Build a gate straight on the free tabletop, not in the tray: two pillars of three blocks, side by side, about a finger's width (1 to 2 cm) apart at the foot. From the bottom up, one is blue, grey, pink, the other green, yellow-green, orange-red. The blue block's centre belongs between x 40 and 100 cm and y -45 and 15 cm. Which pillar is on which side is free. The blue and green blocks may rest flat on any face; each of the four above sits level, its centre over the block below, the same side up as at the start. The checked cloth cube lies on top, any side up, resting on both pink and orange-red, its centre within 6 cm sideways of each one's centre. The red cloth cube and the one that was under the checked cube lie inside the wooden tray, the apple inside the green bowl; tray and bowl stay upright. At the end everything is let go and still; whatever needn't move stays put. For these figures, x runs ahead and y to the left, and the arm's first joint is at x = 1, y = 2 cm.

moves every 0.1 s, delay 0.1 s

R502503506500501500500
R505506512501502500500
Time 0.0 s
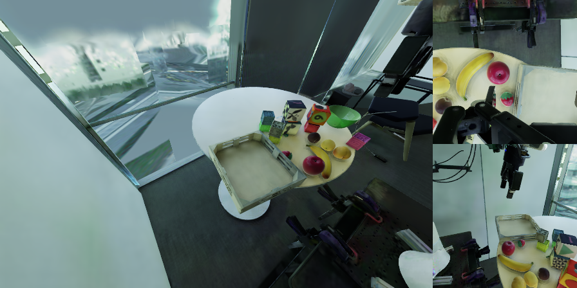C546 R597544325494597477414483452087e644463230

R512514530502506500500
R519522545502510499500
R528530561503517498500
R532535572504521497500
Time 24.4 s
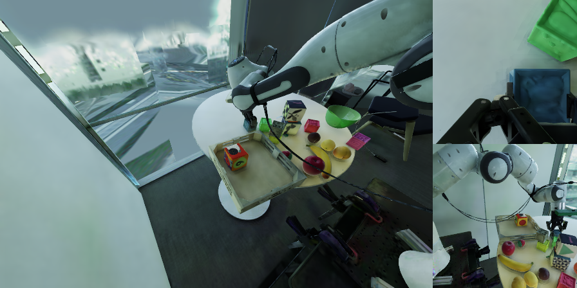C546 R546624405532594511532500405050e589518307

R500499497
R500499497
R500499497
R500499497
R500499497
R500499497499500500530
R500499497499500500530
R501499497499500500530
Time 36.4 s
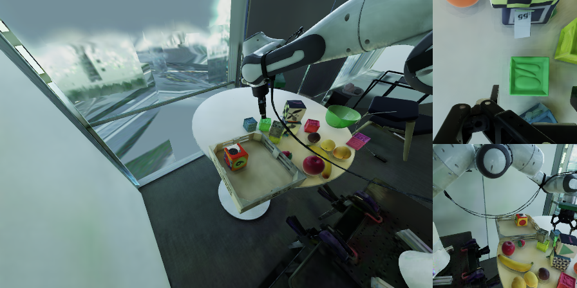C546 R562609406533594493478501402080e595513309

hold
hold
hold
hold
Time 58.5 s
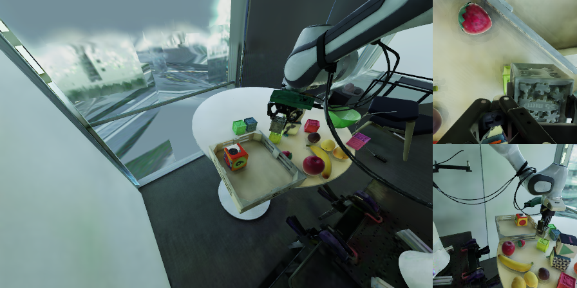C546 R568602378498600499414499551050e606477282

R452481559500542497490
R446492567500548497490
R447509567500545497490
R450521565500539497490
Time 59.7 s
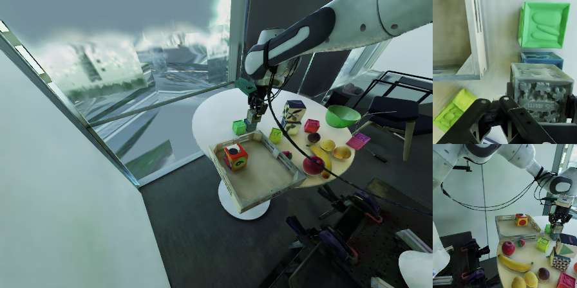C546 R547608402500600498467502594050e591500298

R495507513
R495506513
R495506512
R496506511
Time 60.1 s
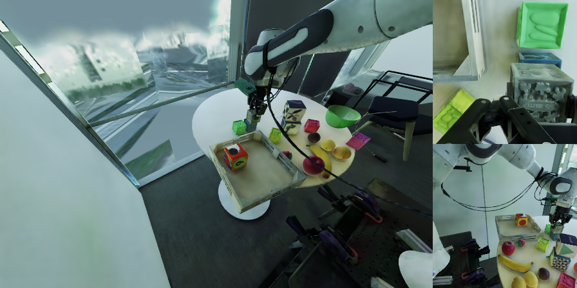C546 R546608402500600498467502594050e590501299

R496505508
R498503505
R499500502
hold
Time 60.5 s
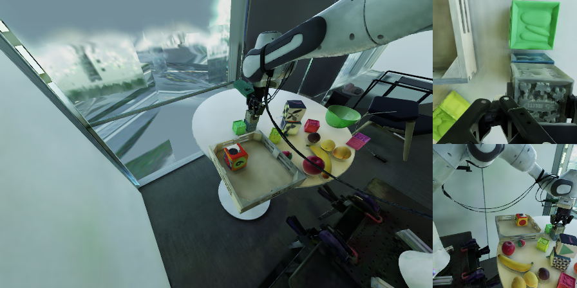C546 R546610405500600499467501595050e590504300

R500498499
R501498498
R501499498
R501499497
R501499497
R501499497
R501499497
R501499497
R501499497500500500530
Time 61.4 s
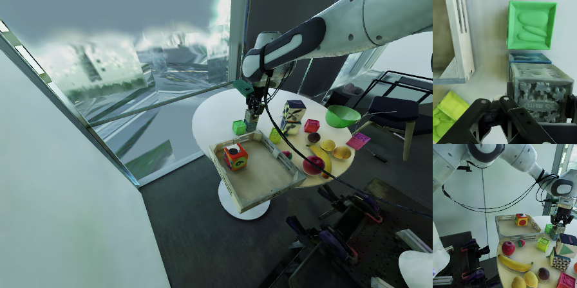C546 R545610406500600500468500595050e590504300

R501499497500500500530
R501499497500500500530
R501499497500500500522
R501499497500500500513
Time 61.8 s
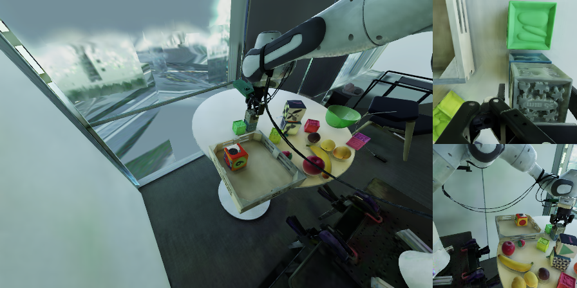C546 R545610406500600500468500595072e590504300

R501500498
R500500498
hold
hold
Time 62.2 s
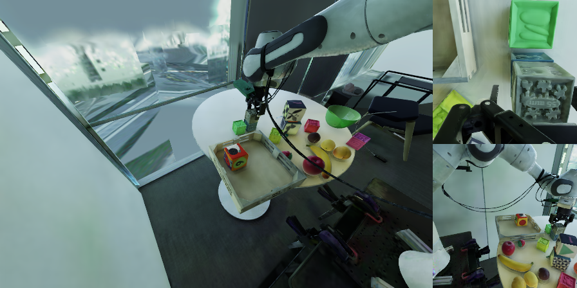C546 R546610405500600499468501595080e590503300

hold
hold
hold
hold
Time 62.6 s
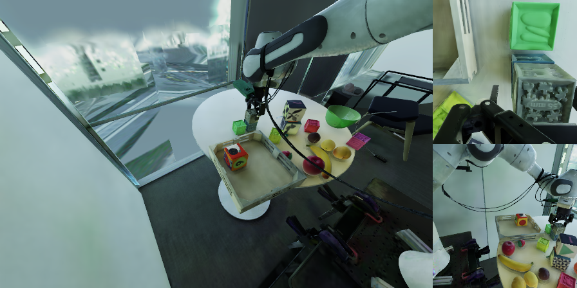C546 R545610405500600500468500595080e590503300

R501494501
R501488501
R501478501
R502471500
R507466495499498499500
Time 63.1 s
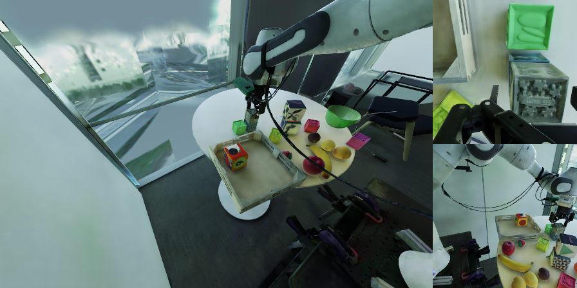C546 R545607405499600501468499595080e590502299

R512463490498495498500
R525468479498487497500
R537474470498480497500
R552486456499468497500
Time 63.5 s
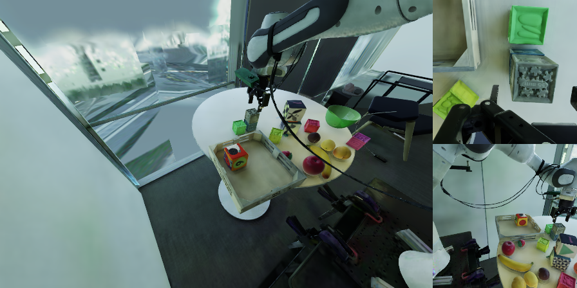C546 R547597404498600501463498593080e593496296

R562495447499460498500
R563507445500457499500
R561515446500457499500
R549525455500463500500
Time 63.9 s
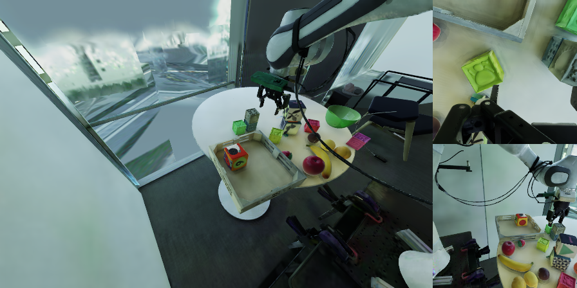C546 R562597392500600500433500574080e600484288

R537532464500468500500
R522530478500476500500
R512525490501483499500
R505514499501489499500
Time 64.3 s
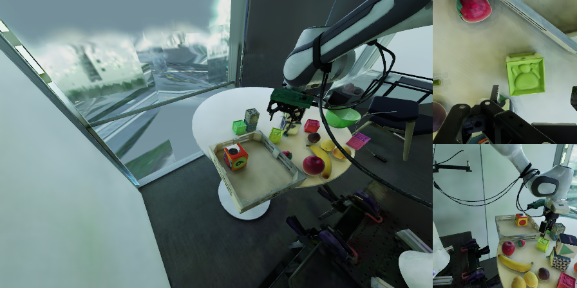C546 R573606381500600499415500553080e605478284

R502505504501493499500
R501501507501495499500
R502499509501496499500
R502499509501496499500
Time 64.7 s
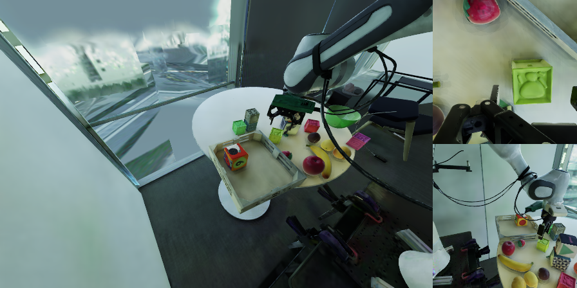C546 R573609379500600499413500549080e605478284

R502499509501496499500
R502499508
R500499507
R499499506
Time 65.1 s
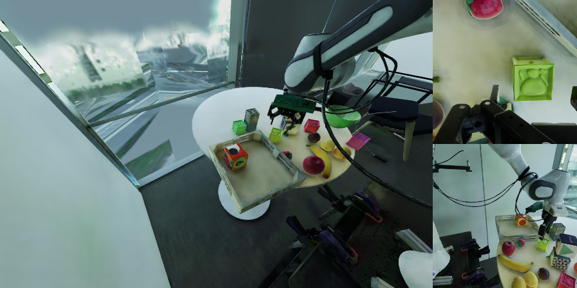C546 R574608380501600499411501546080e606478284

R498500504
R499502502
R499503501
R500503500
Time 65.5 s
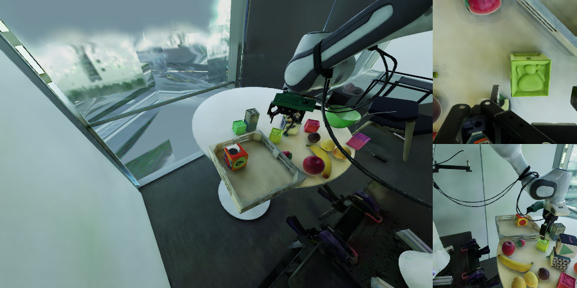C546 R574608381500600500411500545080e606478285

hold
hold
hold
R500499499
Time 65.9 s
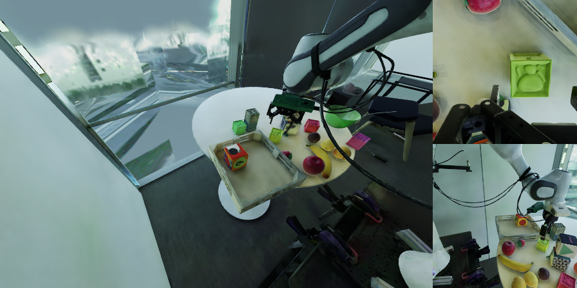C546 R574609381501600500411501545080e605479285

R501499499
R501499499
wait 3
R500508499
R499517499
R499532499500499501500
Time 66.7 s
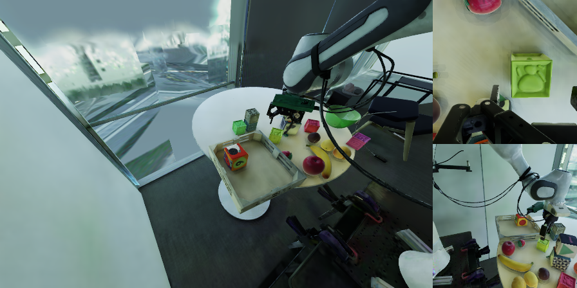C546 R574609381501600499411501545080e605479286

R498544500
R497545501
R497542502
R496527503
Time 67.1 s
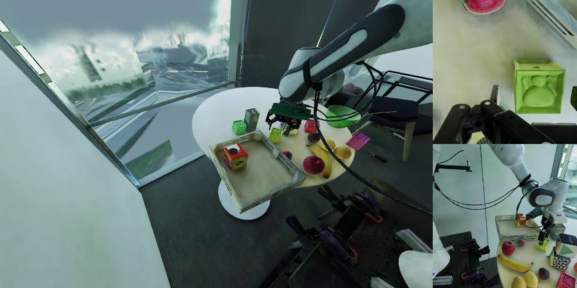C546 R575619380502600498411503545080e603483289

R495514504502500502500
R494504505502500502500
R494500505502500503500
R495500504502500503500
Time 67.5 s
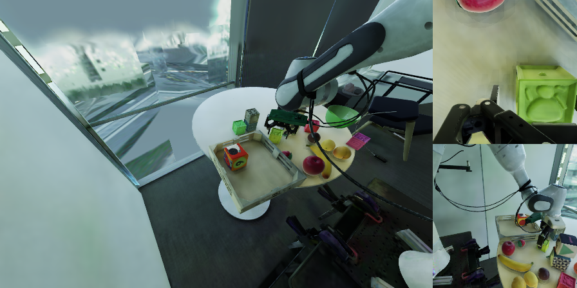C546 R575624380502600498410503544080e601486292

R496501502502500502500
R497501501
R498502500
R499502499
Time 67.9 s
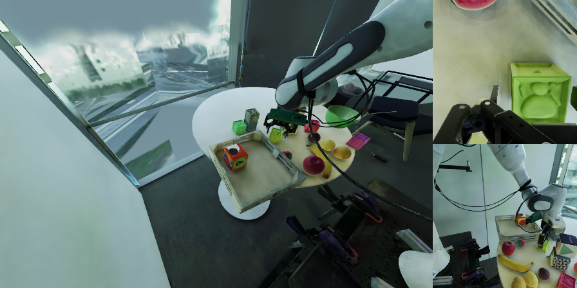C546 R573624381501600499410501544080e601486292

R501502498
R502501498
R502501498
R501500498
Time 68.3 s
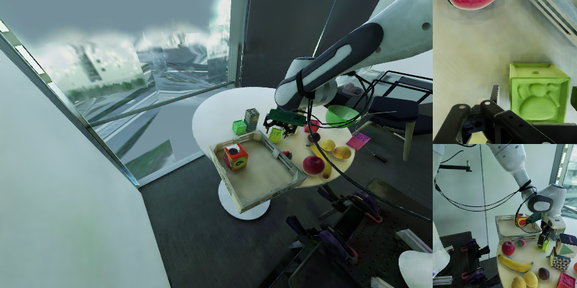C546 R573624381501600500410501544080e601486292

hold
hold
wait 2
R500498500500500500460
R500498500500500500460
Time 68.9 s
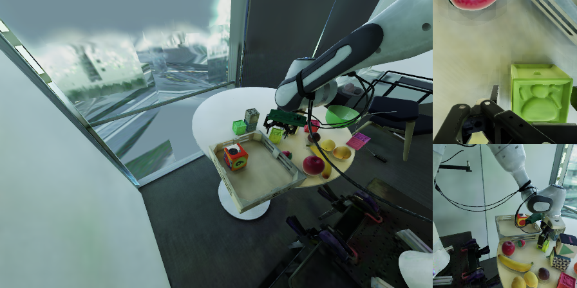C546 R574625381501600500410501544079e601486292

R500498500500500500460
R500498500500500500460
R500498499500500500460
R500500499500500500460
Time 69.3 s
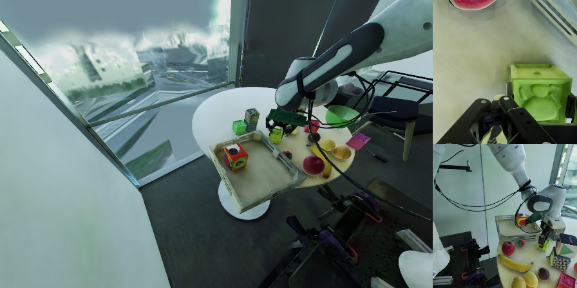C546 R573624381500600500410500544050e601486292

R500500499500500500460
R500500499500500500460
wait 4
R500494500
R500489500
R500480500
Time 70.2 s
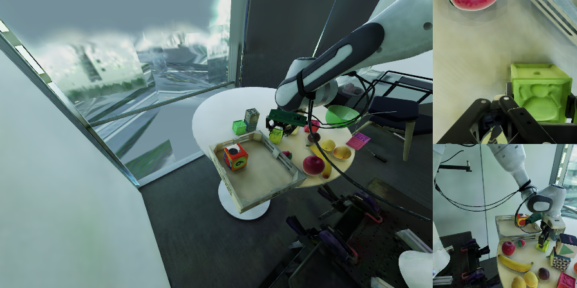C546 R573624381500600500410500544050e601485292

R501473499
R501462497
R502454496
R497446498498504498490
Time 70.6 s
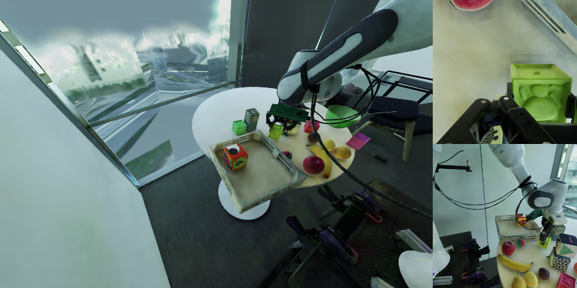C546 R572617382499600501410498544050e603483289

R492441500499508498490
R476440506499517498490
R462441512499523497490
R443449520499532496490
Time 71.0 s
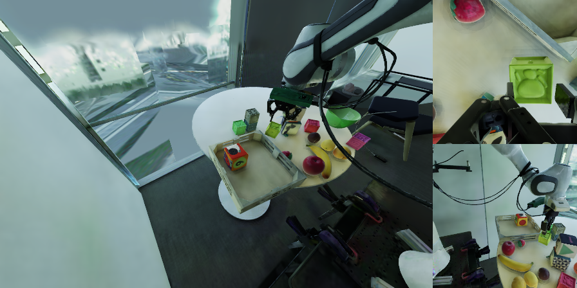C546 R567601382497600501415497552045e605478283

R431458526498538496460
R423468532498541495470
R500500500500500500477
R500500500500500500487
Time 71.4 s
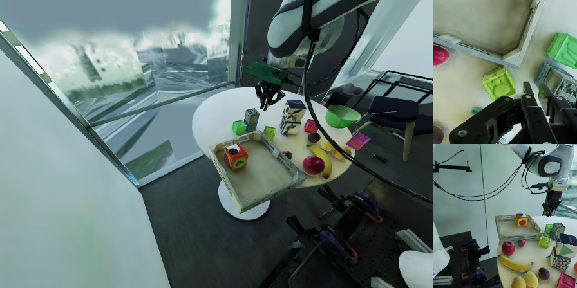C546 R548585385496600501435497576008e602478282

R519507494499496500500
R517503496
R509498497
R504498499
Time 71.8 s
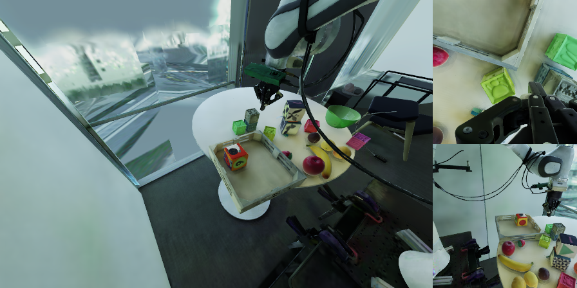C546 R549586385496600500434497575000e601479282

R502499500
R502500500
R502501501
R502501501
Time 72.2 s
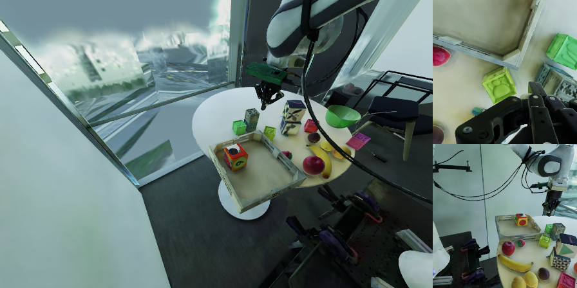C546 R550586384496600500434497575000e601478282

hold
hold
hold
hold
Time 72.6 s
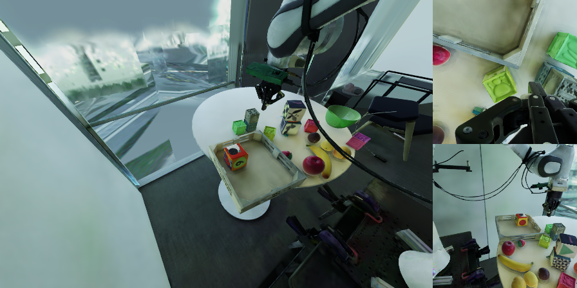C546 R550586385496600500434497575000e602478282

hold
hold
R506502501500497500540
R514504502500495500540
R528510504500489499540
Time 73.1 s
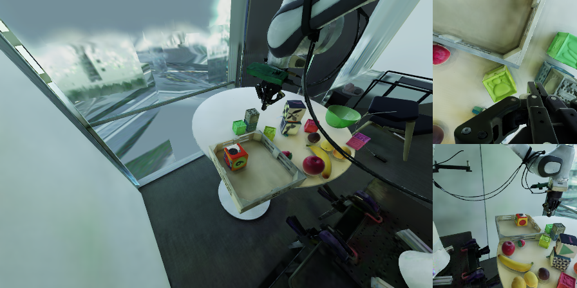C546 R551586385496600500433497574007e602478282

R539514506500484498540
R539524506500480498540
R535531505501477497540
R525542502501475497539
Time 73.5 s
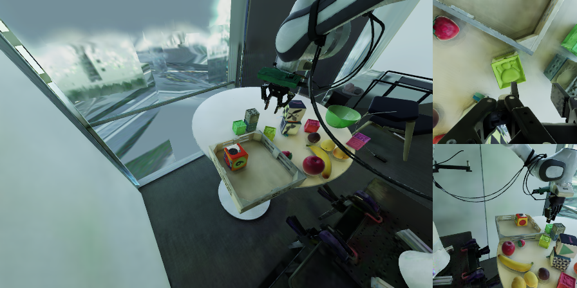C546 R561591387496600499422497563046e604478283

R516551502501474496529
R508549502501479496519
R504544504501484496510
R502529505501491497500
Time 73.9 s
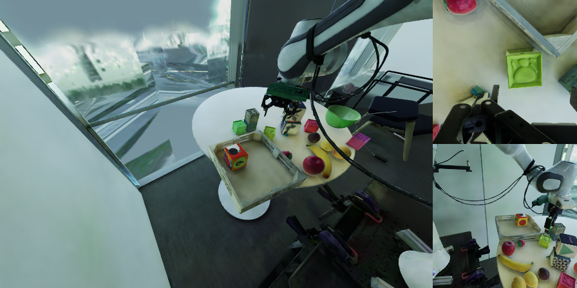C546 R566603386497600499410498543079e604480286

R502516506501495497500
R502506506501497498500
R502502506501498498500
R502502506
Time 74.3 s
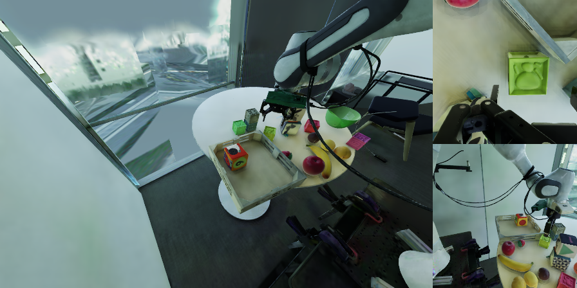C546 R566608386498600499408499539080e603482288

R502502506
R502502505
R501502505
R500502504
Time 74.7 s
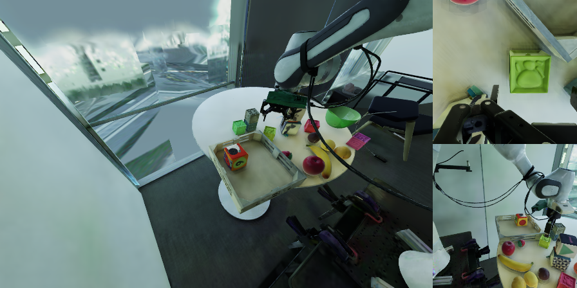C546 R567608386499600500407499538080e603482288

R499502504
R499502503
R499501502
hold
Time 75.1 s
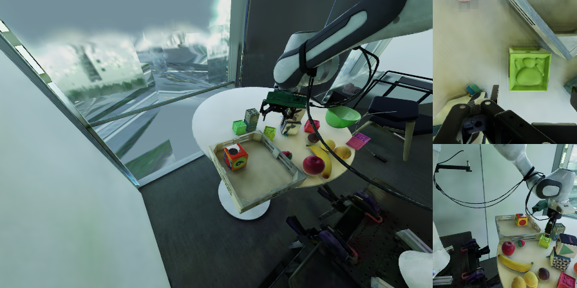C546 R567608387500600500407500537080e602483289

hold
hold
hold
R500499498
R500499498
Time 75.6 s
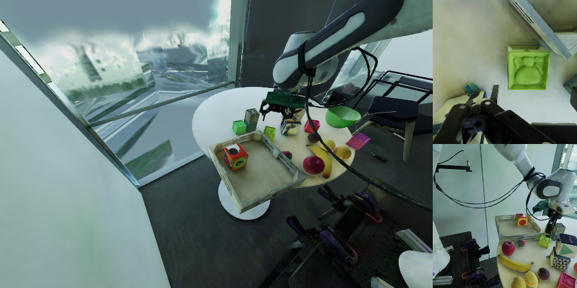C546 R566608388500600501407500537080e602483289

R500499498
R500499498
R501499498
R500507495
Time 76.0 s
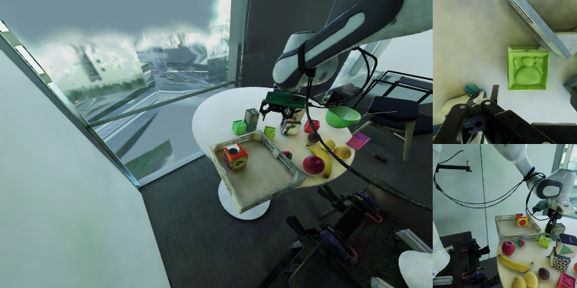C546 R566608388500600500407500538080e602483290

R500515493
R500532492
R501546492500501499500
R501547496
R500543498
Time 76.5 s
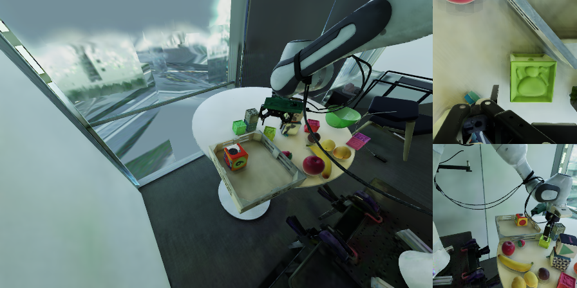C546 R566616386501600499407502537080e601485291

R500527501
R499514502
R498504503501501503500
R497500503501501503500
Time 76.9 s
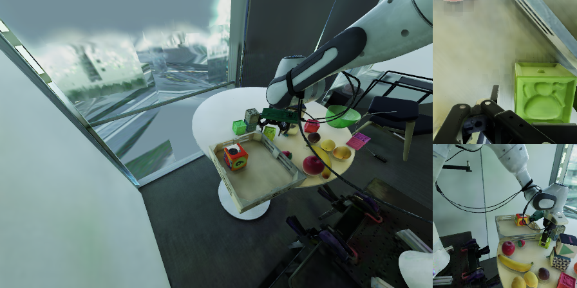C546 R567624385503600499407504537080e598490294

R496499503501501503500
R496499502501501503500
R497500502
hold
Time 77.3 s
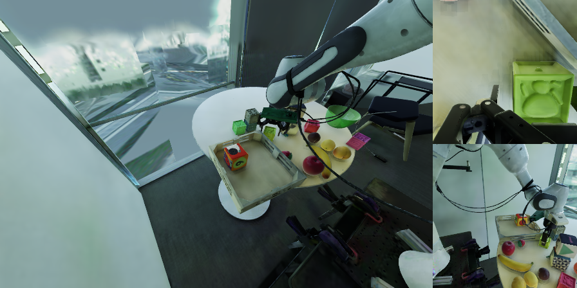C546 R566624385502600499408502539080e598490294

hold
hold
hold
R501501498
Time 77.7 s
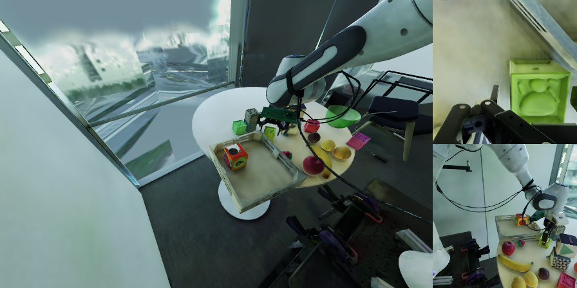C546 R566624386501600500408501539080e598490294

R501501498
R501501498
hold
hold
hold
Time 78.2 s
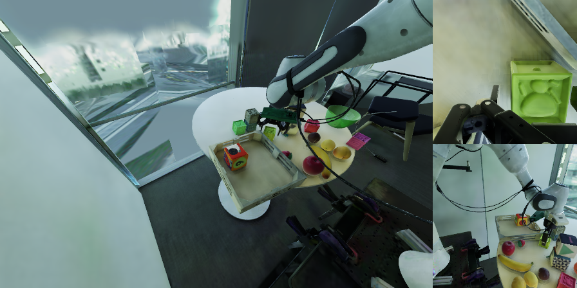C546 R566624385501600499408501538080e598490294

hold
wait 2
R500499500500500500460
R500499500500500500460
R500499500500500500460
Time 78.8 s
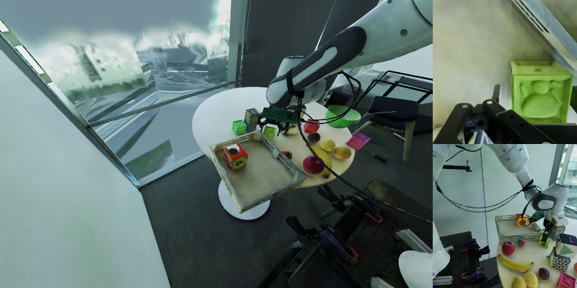C546 R566625385501600499408501538072e598490294

R500499500500500500460
R500499500500500500460
R500500499500500500460
R500500500500500500460
